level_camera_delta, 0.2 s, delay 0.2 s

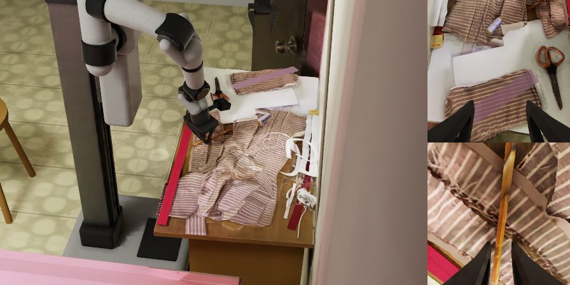R -28 1436 1730, 13 98 11, 64 0 -77, 19. L 164 1248 2068, -4 77 -64, -100 0 6, 51. Base. Camera 1453, 0 64 77, 100 0 0

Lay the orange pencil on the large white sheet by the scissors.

R500500500500500500481 L500500500500500500501 B500500500
